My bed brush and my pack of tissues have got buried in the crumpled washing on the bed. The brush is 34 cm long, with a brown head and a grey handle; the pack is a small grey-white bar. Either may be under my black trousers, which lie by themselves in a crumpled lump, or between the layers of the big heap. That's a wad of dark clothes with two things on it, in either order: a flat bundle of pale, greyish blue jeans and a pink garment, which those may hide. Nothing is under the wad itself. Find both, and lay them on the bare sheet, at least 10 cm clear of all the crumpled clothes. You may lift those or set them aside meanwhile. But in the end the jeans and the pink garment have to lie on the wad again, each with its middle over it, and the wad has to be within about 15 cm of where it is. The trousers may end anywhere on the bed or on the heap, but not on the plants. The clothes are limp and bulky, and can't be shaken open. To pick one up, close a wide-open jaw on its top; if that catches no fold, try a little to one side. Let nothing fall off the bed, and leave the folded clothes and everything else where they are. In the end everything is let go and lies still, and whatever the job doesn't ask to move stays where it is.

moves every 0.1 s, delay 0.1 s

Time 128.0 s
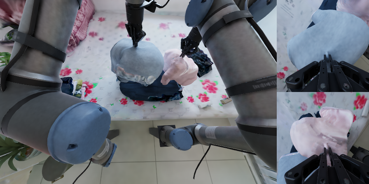C567 R579596358499600499548500412009 L499580360500600501568500427009

L500496501
L500497500
L500497500
hold
hold
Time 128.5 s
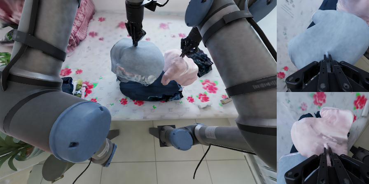C567 R579596358499600499548500412009 L499579360500600501568500427009

hold
hold
L500500501500498500491
L499500500500495500491
L499500499500491500491
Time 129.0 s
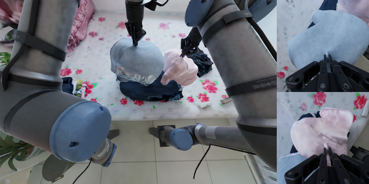C567 R579596358499600499548500412009 L499579360500600501570500429009

L499500498500487500491
L499500498500483500491
L499499497500479500491
L499499497500476500491
L499499496500473500491
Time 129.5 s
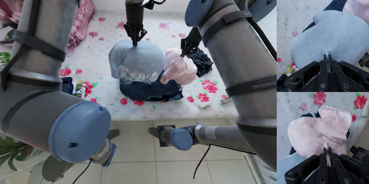C567 R579596358500600499548500412009 L499579359500600500587500451009

L498500495500471500491
L498500495500469500491
L498500496500468500491
L499500496500468500491
L498500496500468500491
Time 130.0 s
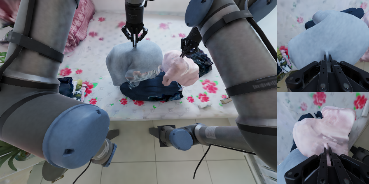C567 R579596358500600499548500412009 L499580357500600500600500497009

L498500496500469500491
L498500496500469500491
L498500496500471500491
L499500496501473500491
L499500497501477500491
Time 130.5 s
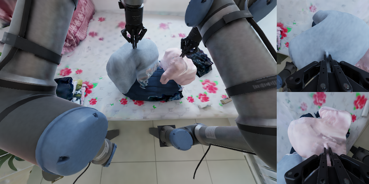C567 R579596358500600499548500412009 L498580356500600500591500542009

L499500497500480500491
L499499498500483500491
L499499498500487500491
L499499499500492500491
hold
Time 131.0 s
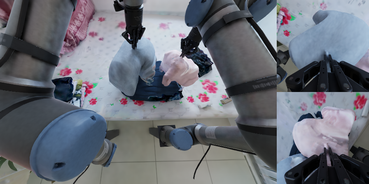C567 R579596358500600499548500412009 L498580355500600500577500563009

hold
hold
hold
hold
hold
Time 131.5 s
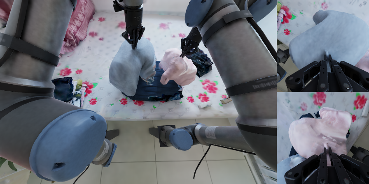C567 R579596358500600499548500412009 L498580355500600499577501564009

L500506501
L501521502
L501541503
L501554501
L499555497
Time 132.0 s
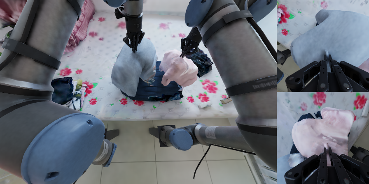C567 R579596358500600499548500412009 L498589356500600500577500564009

L499540496
L499521497
L500507499
L500503499
L500503499
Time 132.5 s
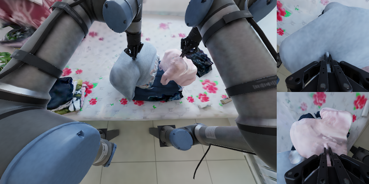C567 R579596358499600499548500412009 L498601355500600500577500564009

L500502500
L500502500
hold
hold
hold
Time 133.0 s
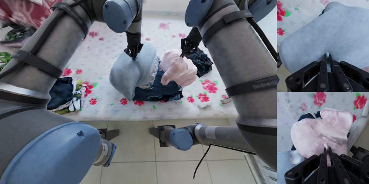C567 R579596358499600499548500412009 L498601355500600500577500564009

hold
hold
hold
hold
hold
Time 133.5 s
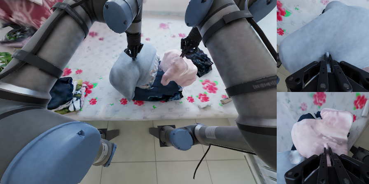C567 R579596358499600499548500412009 L498602355500600499577500564009

hold
hold
hold
hold
hold
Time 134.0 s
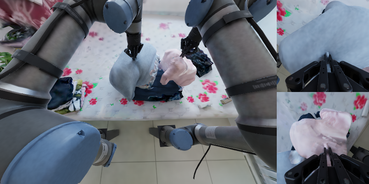C567 R579596358499600499548500412009 L498602355500600499577500564009

hold
hold
hold
hold
hold
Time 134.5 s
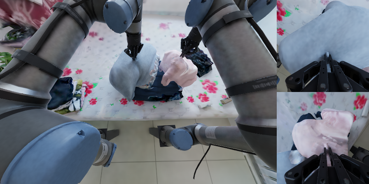C567 R579596358499600499548500412009 L498602355500600499577500564009

hold
hold
hold
hold
hold
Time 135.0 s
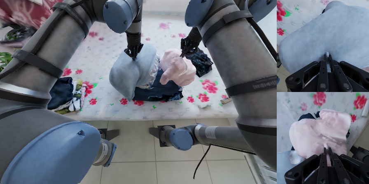C567 R579596358499600499548500412009 L498602355500600499577500564009

hold
hold
hold
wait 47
R475502506501499502492
R427507513501497507492
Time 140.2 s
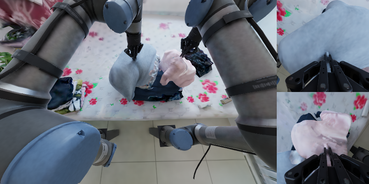C567 R578596358499600500548500412009 L498602355500600500577500564009

R406509515501496509492
R436507508500497506492
R479503502
hold
hold
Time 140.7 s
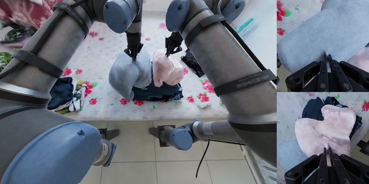C567 R555599362492600500551504414010 L498602355500600500577500564009

hold
R500516501
R500545501
R500557499
R501538498
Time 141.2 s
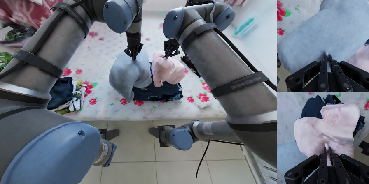C567 R555604362492600500551504414010 L498602355500600499577500564009

R500538500
R501540497
R502503498
R502509497
hold
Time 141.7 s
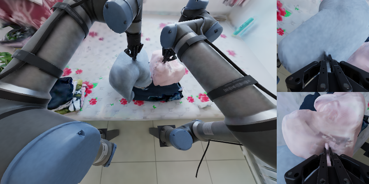C567 R554614362492600500551505414009 L498602355500600499577500564009

hold
L503505500500500499491
L506511501500500498491
L508515502
L508514502500500498491
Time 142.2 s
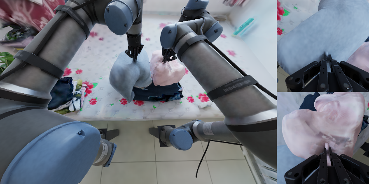C567 R554614362492600500551505414009 L499604355501600500577499564009

L507513502500500498491
L507513501
L505511501500500498491
L505510501
L504510501
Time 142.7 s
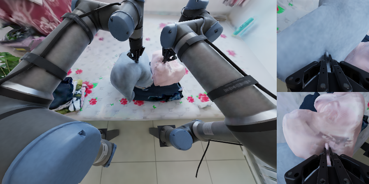C567 R554614361492600500551504414009 L502609356504600500577497564009

L504509501500500499491
L504510500
L503511500
L503508501499500499491
L503508501
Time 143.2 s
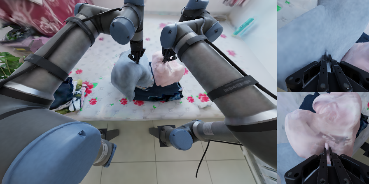C567 R555614361492600500551504414009 L503611356506600501577495564009

L503508500
L502509500
L502509500499500499491
L503509500
L502508500
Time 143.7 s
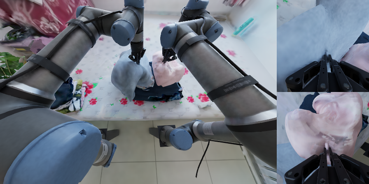C567 R554614361492600500551504414009 L505613357508600501577494564009

L501507500
L502507500
L502507499
L502508499
L502508499
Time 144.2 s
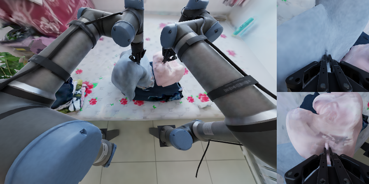C567 R555614361492600500551504414009 L505614357508600501577494564009

L502508499499500499491
L502509499
L502509499
L500500500500500500491
L500500500
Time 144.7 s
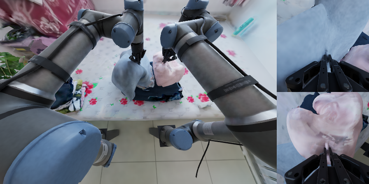C567 R555614361492600500551504414009 L505614357509600502577492564009

L499495500
L499495500
L499496500
hold
hold
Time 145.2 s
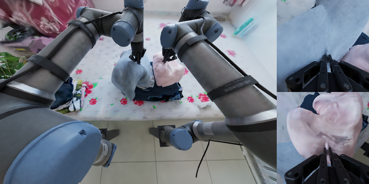C567 R555614361492600500551504414009 L505613357509600501577492564009

hold
R500500500500500500518 L499501500500500500517
R500500500500500500518 L499501500500500500517
R500500500500500500518 L499501500500500500517
R500500500500500500506 L500500499500500500509
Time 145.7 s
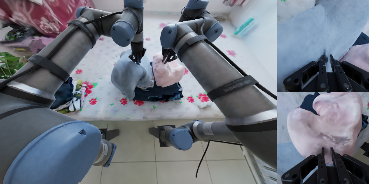C567 R555614361492600500551504414027 L505613357509600502577492564026

hold
hold
hold
hold
hold
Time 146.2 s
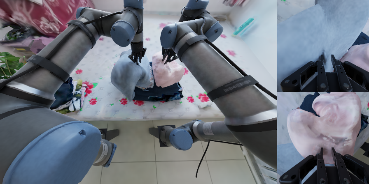C567 R555614361492600500551504414027 L505613357509600501577492564026

hold
hold
R502479499 L499479499
R503457498500500499500 L497457498500500502500
R510442492500500498511 L490441493500500502511
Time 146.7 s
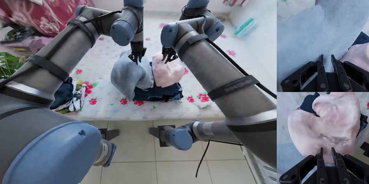C567 R555607361492600500551504414027 L505606357508600501577493564026

R516445487500500497511 L484444489499500503511
R525452479499500497523 L474452481499500502523
R530457475500501498513 L469455477500500503514
R535462470500501498524 L464460472500500502525
R536463469500500498513 L463462472500500502514
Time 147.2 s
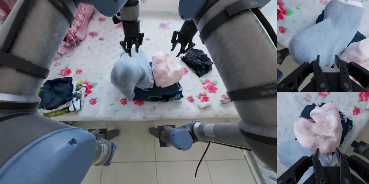C567 R565585352495600500551503414051 L494585348504600500577497564050

R537463469500500497524 L462462472500500502525
R537464469500500498513 L462462472500500502514
R536464469500500498525 L462462471500500502525
R536464468499500498515 L462462471500500502514
R523477480500500498512 L475476481500500502512
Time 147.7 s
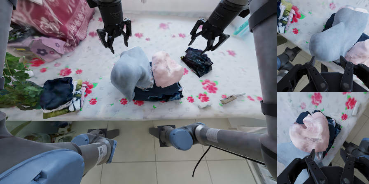C567 R581569338499600500551500414088 L477568335501600500577499564086

R511490491 L489489493
hold
hold
hold
hold
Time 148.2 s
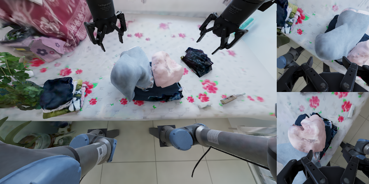C567 R584566336500600500551500414088 L474565333500600500577500564087

hold
hold
hold
hold
hold
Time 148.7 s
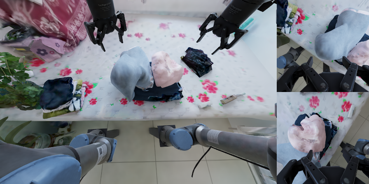C567 R584566336500600500551500414088 L474565333500600500577500564087

hold
hold
hold
hold
